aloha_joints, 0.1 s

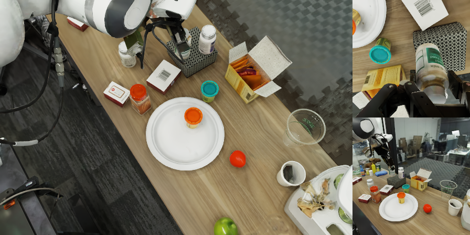R joints 23 34 -8 -90 -9 139 36, 745 190 175, 32 -8 -94, 25 97 0, 43. Camera 468 -210 833, 20 32 -93, 84 -54 0
[0.409, 0.587, -0.147, -1.564, -0.157, 2.422, 0.629, 0.52]

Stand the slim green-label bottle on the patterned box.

[0.436, 0.746, -0.157, -1.307, -0.153, 2.309, 0.707, 0.04]
